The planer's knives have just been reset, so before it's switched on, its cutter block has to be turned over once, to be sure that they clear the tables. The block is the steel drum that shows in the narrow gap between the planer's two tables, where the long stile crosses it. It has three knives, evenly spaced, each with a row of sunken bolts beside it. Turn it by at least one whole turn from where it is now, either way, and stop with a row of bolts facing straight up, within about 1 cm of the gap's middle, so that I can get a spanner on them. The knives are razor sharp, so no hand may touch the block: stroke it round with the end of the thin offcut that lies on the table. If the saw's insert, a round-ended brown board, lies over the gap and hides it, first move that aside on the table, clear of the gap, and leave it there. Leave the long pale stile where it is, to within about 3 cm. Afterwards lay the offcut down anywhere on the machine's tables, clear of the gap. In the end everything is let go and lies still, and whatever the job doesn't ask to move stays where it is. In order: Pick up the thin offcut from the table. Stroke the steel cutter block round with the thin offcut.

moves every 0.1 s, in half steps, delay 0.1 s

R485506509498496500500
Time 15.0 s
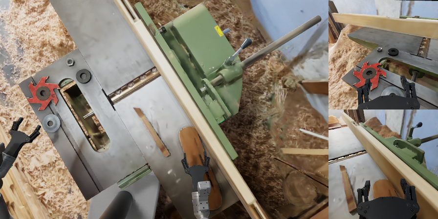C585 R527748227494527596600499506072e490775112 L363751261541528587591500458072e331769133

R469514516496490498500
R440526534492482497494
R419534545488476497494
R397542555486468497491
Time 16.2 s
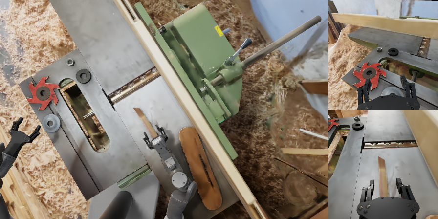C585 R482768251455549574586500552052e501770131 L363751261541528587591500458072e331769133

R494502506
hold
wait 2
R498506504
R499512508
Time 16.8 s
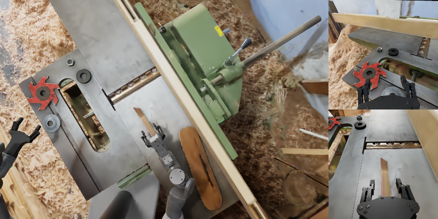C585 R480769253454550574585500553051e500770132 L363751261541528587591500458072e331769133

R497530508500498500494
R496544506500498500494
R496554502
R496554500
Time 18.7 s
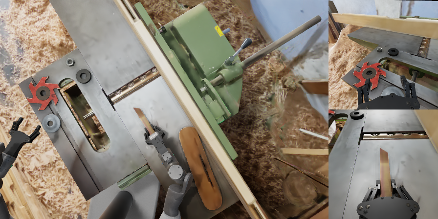C585 R479781254455550573585500552025e495772129 L363751261541528587591500458072e331769133

R432458464502524500490
R405472450502524502490
R401486448502524502490
R405504450500522504490
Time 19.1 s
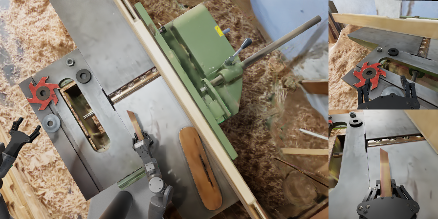C585 R467775247469550581593498536025e482775122 L363751261541528587591500458072e331769133

R415514455500520504490e424496435
R436526466498516504490e448492441
R448534471498514502490
R471530484500508500490
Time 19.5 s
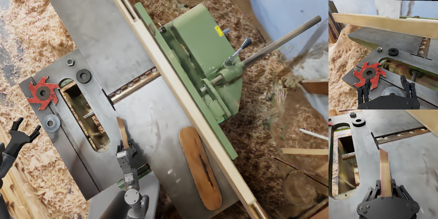C585 R453778240481550585598499522025e467775110 L363751261541528587591500458072e331769133

R479532489e513500481
R496518496e526504494
R500508498
hold
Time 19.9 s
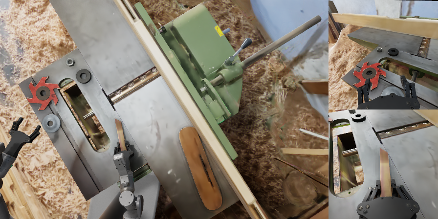C585 R449783238483550585598500520025e466774105 L363751261541528587591500458072e331768133

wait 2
R500498502500500500521 L514504501499510508500
R500498502500500500521 L528510504499520518500
R500478502500500500524 L557514508500534532500
R500460500500500500510e531506522 L583520509499546542500
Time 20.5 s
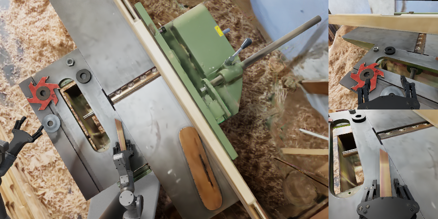C585 R450782238483550585598500520043e466774106 L368753261547533582585508449072e325764137

R524422498510504501511e539506516 L603520506501556550495
R550404497518508499508 L610520501505560554495
R592416490520512501510 L608522497508560556494
R621436484518512501507 L604522495510558556500
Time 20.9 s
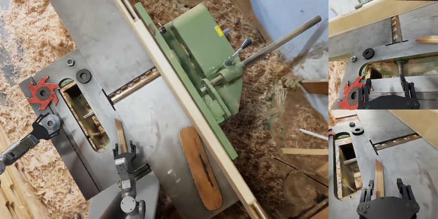C585 R456767237485543589599500517057e472775107 L389757261561551561551534421068e312749155

R643458479512510499508e570496469 L600522494514556555495
R645464479510508499505e574494473 L602520494515558553500
R653468480510510497505 L605520487515560551495
R649470479508508497500 L607518483515560549500
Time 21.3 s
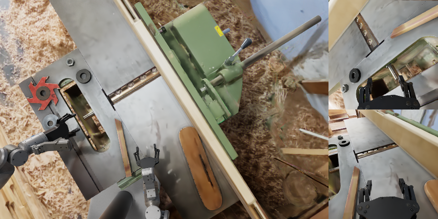C585 R482758233489534593599500512066e484774102 L409763259557571541498552414063e316738178

R649472479506508498500 L605518479515560551495
R651474478506508498500 L601518476515560551500e588442595
R635476481506506500500 L587518474513558553495e592428586
R619478484504506500500 L569518482516556557500
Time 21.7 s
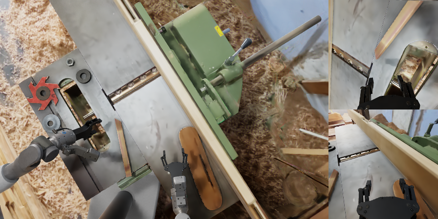C585 R510752229492529595600499509068e494772100 L429768254543586527444549433058e333729197

R593484488502506500505 L561512484514552559500
R573486489502504498505 L553508485514546561500e618344555
R540494495 L538496494518538559500e620346530
R516498499 L534490496517534551500
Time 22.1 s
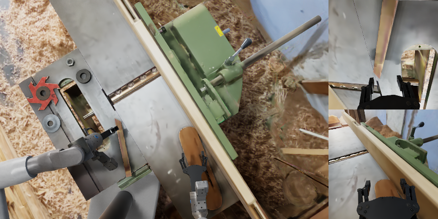C585 R526749227494528596600498506071e501770100 L441772249514596523410522463055e355708209

L532492492513526539496
L529494490510518529500e587432484
L514496495505508516500
L502496504
